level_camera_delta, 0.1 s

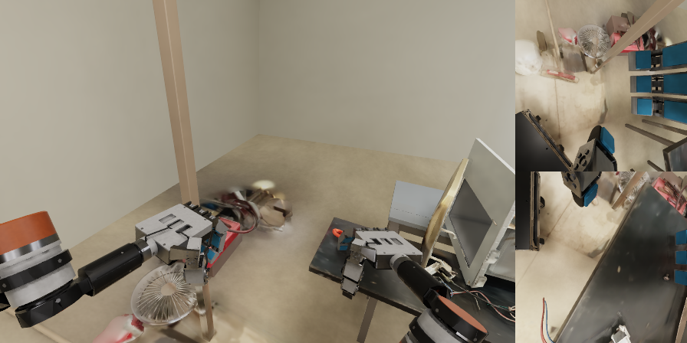R 257 530 462, -7 99 -15, -55 -17 -82, 140, tips -101 -35 149, -163 -200 128, -134 -219 125, -104 -236 123. L -124 448 418, -9 99 5, 4 -5 100, 40, tips -100 64 136, -101 119 137, -73 132 134, -43 140 126. Base. Camera 562, 0 43 90, 100 -1 0

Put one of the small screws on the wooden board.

R502499500500502500501t500500500i500501500r500501500 L500500500500500500501t500500500i501499500m500499500r500500500 B500500500
